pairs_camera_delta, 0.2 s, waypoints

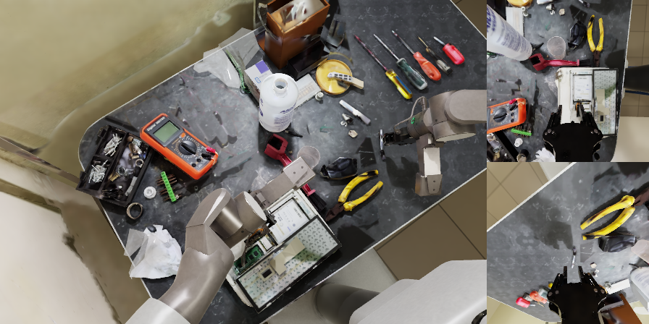R 376 -50 956, 0 13 99, -100 4 -1, 27. L 45 106 865, 25 7 97, 60 77 -21, 43. Camera 985, -1 -26 -97

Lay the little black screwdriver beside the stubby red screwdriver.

R: position x=-6 y=+21 z=+7 rotation rx=+1.2 ry=-0.9 rz=-4.8 grip=-1 | L: position x=+1 y=+0 z=-1 rotation rx=-0.1 ry=+0.0 rz=+0.1 grip=+1
